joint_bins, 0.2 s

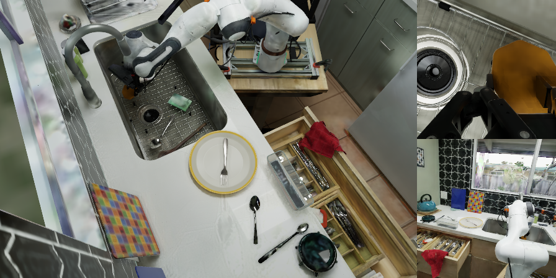R joints -53 53 -26 -88 49 144 114, 199 -728 91, 18 -22 -96, -67 -74 4, 51. Camera 1115 -334 1382, -45 0 -89, -1 100 0

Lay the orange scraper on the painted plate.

140 114 125 111 126 134 128 32
